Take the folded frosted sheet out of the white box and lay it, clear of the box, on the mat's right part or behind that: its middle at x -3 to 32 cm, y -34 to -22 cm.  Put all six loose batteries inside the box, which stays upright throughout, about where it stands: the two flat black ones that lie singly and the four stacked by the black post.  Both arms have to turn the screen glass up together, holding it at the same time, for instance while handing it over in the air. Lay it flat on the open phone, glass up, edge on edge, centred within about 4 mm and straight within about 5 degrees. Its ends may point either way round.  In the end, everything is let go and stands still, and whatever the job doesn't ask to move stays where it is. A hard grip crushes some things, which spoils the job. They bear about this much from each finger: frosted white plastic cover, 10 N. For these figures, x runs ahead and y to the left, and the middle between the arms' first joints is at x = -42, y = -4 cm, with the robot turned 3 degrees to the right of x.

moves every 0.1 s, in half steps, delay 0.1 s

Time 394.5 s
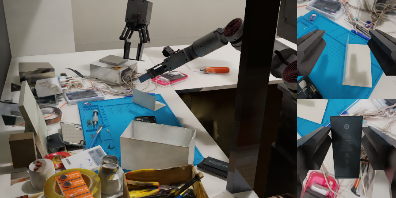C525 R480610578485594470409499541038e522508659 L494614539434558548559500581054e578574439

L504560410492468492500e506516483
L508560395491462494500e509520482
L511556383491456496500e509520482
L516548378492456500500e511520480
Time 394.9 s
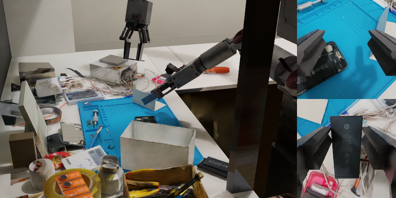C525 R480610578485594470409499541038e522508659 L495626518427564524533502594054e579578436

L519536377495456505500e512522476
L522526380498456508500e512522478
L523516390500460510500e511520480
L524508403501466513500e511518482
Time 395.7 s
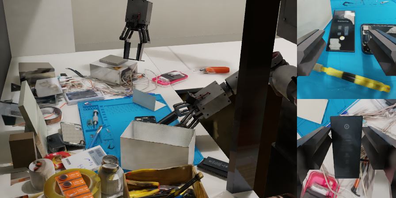C525 R480610578485594470409499541038e522508659 L503631482417555488486500599054e583583430

hold
hold
hold
hold
L498502500500502500489
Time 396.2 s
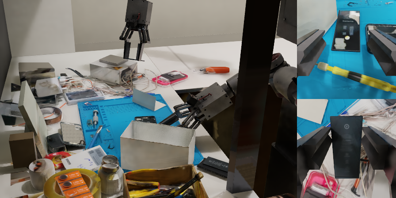C525 R480610578485594470409499541038e522508659 L503631481417554486484501599054e583584430

L496504499500502500489
L497504497500500500492
L496504499
L496504499
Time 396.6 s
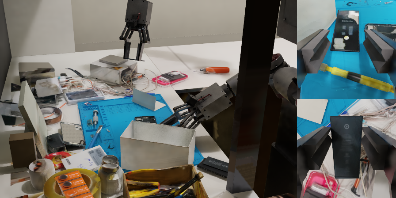C525 R480610578485594470409499541038e522508659 L503632481417554487485501599044e583584429

L498504500500502502500
L498504500e490492491
L498504500e487490493
L494500499500502500488
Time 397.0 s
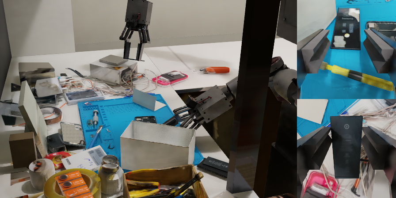C525 R480610578485594470409499541038e522508659 L503633481417554487485501599044e583584429

L496504499500502500488
L496506499500502500492
L496504499
L497504497
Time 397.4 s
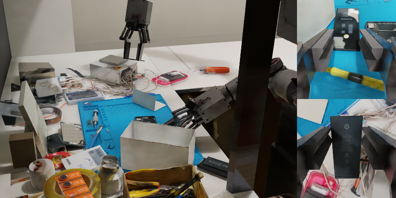C525 R480610578485594470409499541038e522508659 L502634481417554488487501599032e582583428

L496504499
L496504499
L498504500500502502500
L498504500500502502488
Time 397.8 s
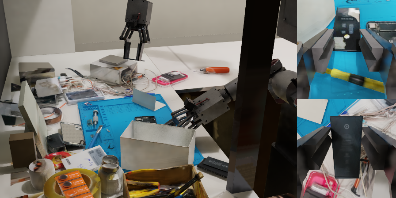C525 R480610578485594470409499541038e522508659 L501634480416553489487500599032e581583427

L496504499500502500488e489490493
L496504499500502500492e489490495
L494502499
L496504499
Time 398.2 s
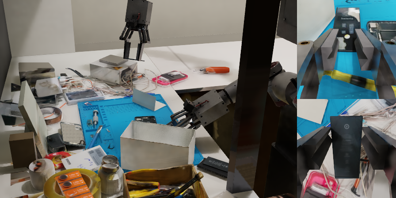C525 R480610578485594470409499541038e522508659 L501635480416553490488501599021e581582426

L496504499
L496504499
hold
L500502500
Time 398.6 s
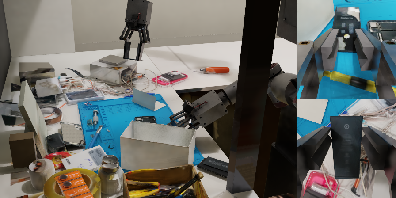C525 R480610578485594470409499541038e522508659 L500636480416553490488501599021e581582426

L500504500
L500504500
L500504500
L500504500e493494494
L500504500e493492494
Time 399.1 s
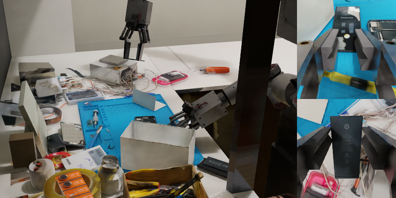C525 R480610578485594470409499541038e522508659 L500637480416553490488500599021e580582426

L498502500
L498504500
L500500500
L500500500
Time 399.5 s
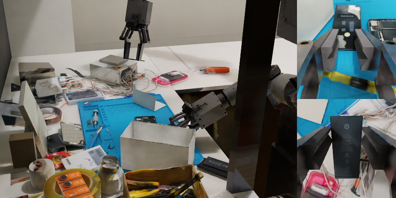C525 R480610578485594470409499541038e522508659 L500637480416553490488501599021e580581426

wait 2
L503502497
L507502496500502500500
L510500494
L508500494500504500500
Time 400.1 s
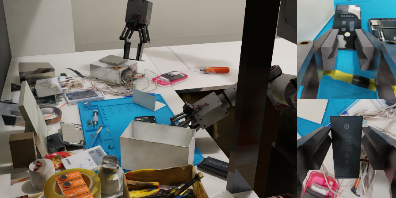C525 R480610578485594470409499541038e522508659 L501637480416553490489500599021e580581425

L505502497
L503502495
L505500497
L507502496500502500500
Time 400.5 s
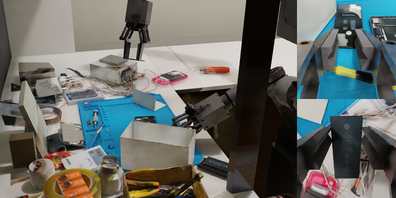C525 R480610578485594470409499541038e522508659 L502637479415553492490500600021e580582423

L505502497
L500494498
L500486500
L502490500500498500534
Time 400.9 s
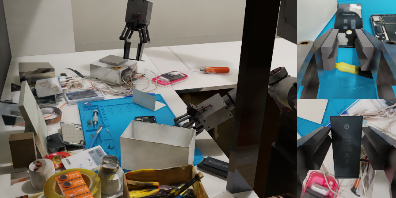C525 R480610578485594470409499541038e522508659 L503636479416553493491500600021e580582422

L504498501500496500534
L504500501500496500524
L506500501500496500506
L504500501
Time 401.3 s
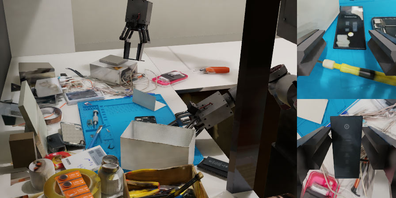C525 R480610578485594470409499541038e522508659 L503635478416553490489501599054e580582424

hold
hold
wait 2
L496504501e496496499
L489508503500502500500e490488500
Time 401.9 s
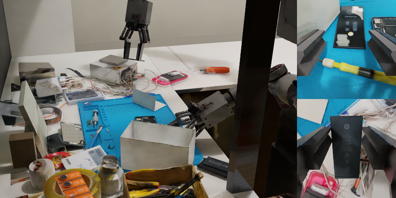C525 R480610578485594470409499541038e522508659 L503636478416553490488501599054e580582424

L485508502e486486497
L490502500e492492498
hold
hold
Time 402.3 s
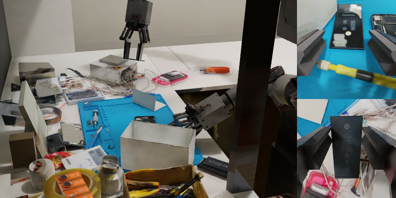C525 R480610578485594470409499541038e522508659 L502637479416553491489500599054e579580424

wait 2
L499500498500504500500
L497500497
L495500495500504500500
L498502500
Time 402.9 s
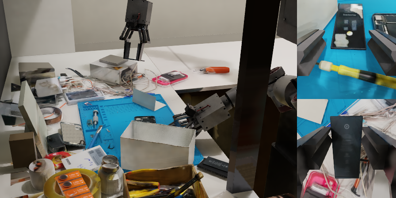C525 R480610578485594470409499541038e522508659 L501637478416553492490500600054e578580423

hold
L502504500
L502504500
L500504502
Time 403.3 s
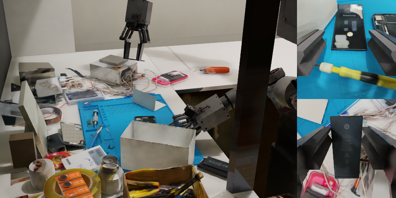C525 R480610578485594470409499541038e522508659 L501637478415553493492500600054e578580422

L500504502
L502504500
L502504500
L500504500
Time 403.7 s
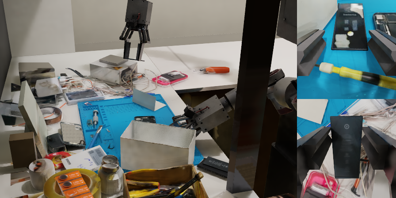C525 R480610578485594470409499541038e522508659 L501638478415553493492500600054e578580422

L501504502
L500500500
hold
hold
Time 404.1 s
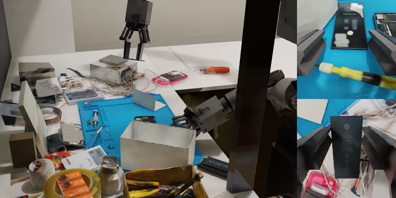C525 R480610578485594470409499541038e522508659 L501638478415553493492500600054e578580422

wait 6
L500500502500500500494
L500500500500500500494
L502500500500500500489
L502500500500500500489
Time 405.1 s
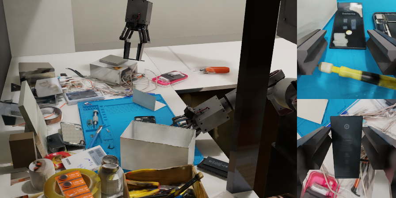C525 R480610578485594470409499541038e522508659 L501638478415553493492500600048e578580422

L500500500500500500492
L500500500500500500494
L500500500500500500494
L500500500500500500504
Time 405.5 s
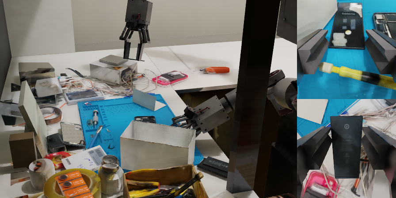C525 R480610578485594470409499541038e522508659 L501638478415553493492500600047e578580422

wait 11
L501498502
L503498505500504500500
L503498505
L503498505500504500500
L502492507
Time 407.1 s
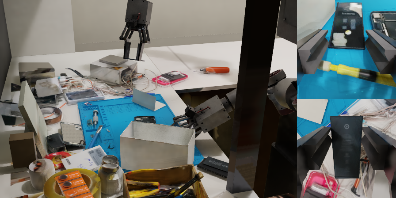C525 R480610578485594470409499541038e522508659 L502638479415553495494500600047e578580421

L500486508
L498478510
L499472512
L499470512
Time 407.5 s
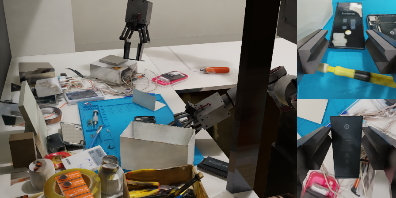C525 R480610578485594470409499541038e522508659 L502636480415553495495500600047e577579422

L499470512
L498482508
L500492502
hold
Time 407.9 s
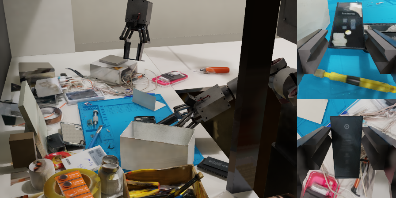C525 R480610578485594470409499541038e522508659 L502631482415553495495500600047e576578423

hold
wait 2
L500496502e501500502
L503488503499502498500e502502500
L509476504498506493500e501504494
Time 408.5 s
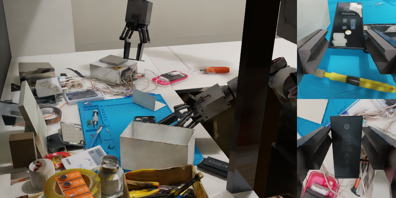C525 R480610578485594470409499541038e522508659 L502630482416553495495501600047e576578423

L513462507498508491500e502504490
L512452503499508489500e505506489
L511446499499510489500e505508487
L510442494500512492500e506510485
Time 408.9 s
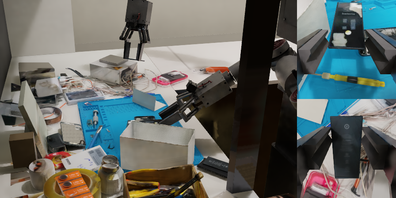C525 R480610578485594470409499541038e522508659 L504620483419559500503504600047e577579421

L507440487500512492500e506510483
L504444483500512494500e508510485
L502452482501510496500e507510487
L502464482502506499500e507508489
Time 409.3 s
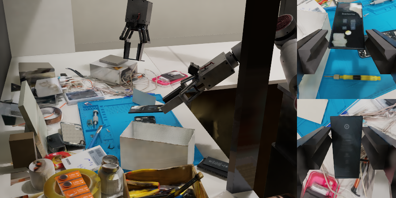C525 R480610578485594470409499541038e522508659 L505608481422563507513505599047e578581418

L501478488e503504495
L501494494e500502498
hold
hold
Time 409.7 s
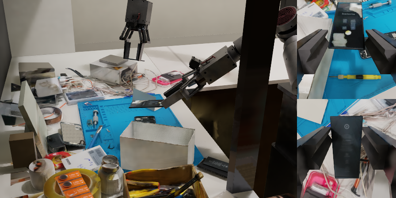C525 R480610578485594470409499541038e522508659 L506605479423563509514504599047e579582417

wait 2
L498500485499500496500e500500494
L495498447494502490500e501504478
L494496408492502483500e505508462
L498496386492502482500e510510453
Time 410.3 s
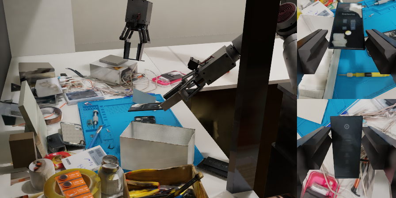C525 R480610578485594470409499541038e522508659 L505605469427568507517508598047e579582413

L501496397496504484500e513512456
L503498431499502489500e510508469
L503500470e505504487
L501500494
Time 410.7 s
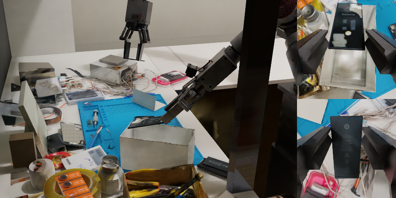C525 R480610578485594470409499541038e522508659 L505604455433574507519509598047e581584407

hold
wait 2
L496524499e515512491
L493578496e543534476
L500622494496500501500e565548465
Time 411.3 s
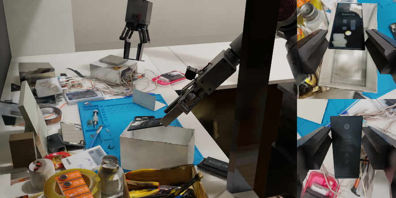C525 R480610578485594470409499541038e522508659 L504608455433574507520508598047e583585406

L508610492e557538471
L510556494e528518486
L503514497
hold
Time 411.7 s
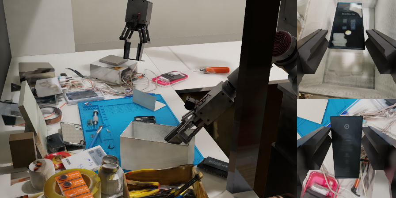C525 R480610578485594470409499541038e522508659 L505625454433574506520510597047e592592401

hold
hold
L500500500500500500514
L500500500500500500507
hold
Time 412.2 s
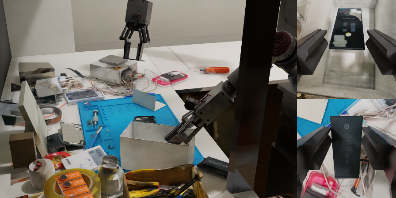C525 R480610578485594470409499541038e522508659 L505625454433574506520510597052e592592401

hold
hold
hold
L500460500
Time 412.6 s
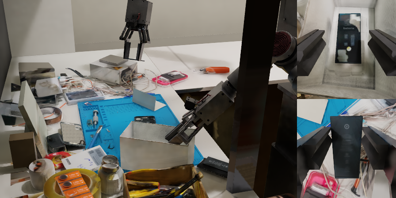C525 R480610578485594470409499541038e522508659 L505625454433574506520510597055e590591402

L500420500
L497398505500502500511
L497398505500502500511
L497438505501500502508
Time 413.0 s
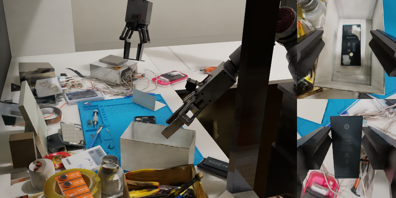C525 R480610578485594470409499541038e522508659 L505607453434575505519511597064e584586405

L497478505
hold
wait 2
L508506500497502495500e500502510
L531520501491504485500e502508540
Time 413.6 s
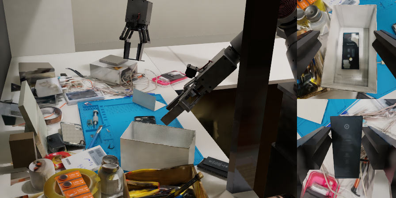C525 R480610578485594470409499541038e522508659 L505604453433574505520511597065e581584408

L562536507486508472500e506512574
L595550518484516459500e513512598
L616552529486522451500e517508603
L617544534491522454500e520502592
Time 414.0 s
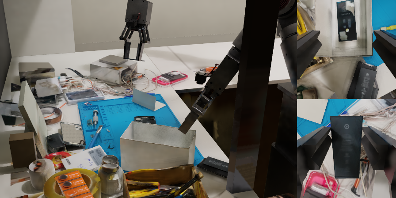C525 R480610578485594470409499541038e522508659 L520613454453588500532516593065e582585421

L582526527495516470500e516502560
L535510515499508487500e508500527
L507502506
hold
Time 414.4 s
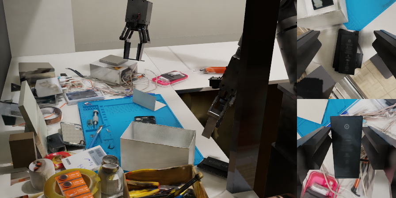C525 R480610578485594470409499541038e522508659 L533617458469595501543513589065e585586432

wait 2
L497516497500502494500e502502500
L492552490503508480500e506506501
L497584487508512469500e508510502
L504574493509510473500e508510502
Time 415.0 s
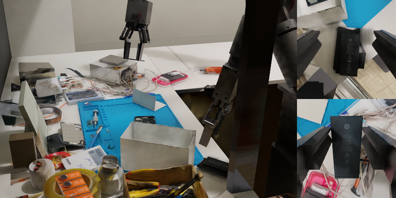C525 R480610578485594470409499541038e522508659 L532627456482598504550505586065e586587433

L504534499505504487500e504504501
L500506500
hold
hold
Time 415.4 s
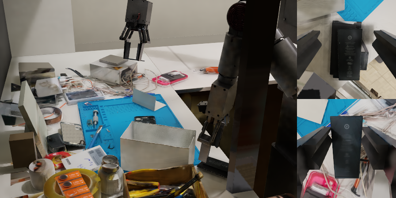C525 R480610578485594470409499541038e522508659 L533632456488599507552500586065e587588433

hold
L502514500e508508500
L505542497e523520498
L508550494e528522497
L507528496e515512498
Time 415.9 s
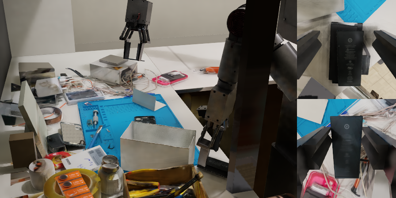C525 R480610578485594470409499541038e522508659 L533636456487599507552500585065e589589432

L502508499
hold
hold
hold
L500500500498500500466
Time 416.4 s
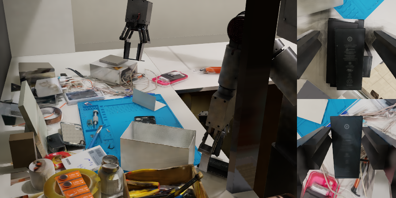C525 R480610578485594470409499541038e522508659 L534639456488599507552500585065e590591432

L500500500498500500466
L500500500500500500476
L500494502500500500491
L500496500500500500491
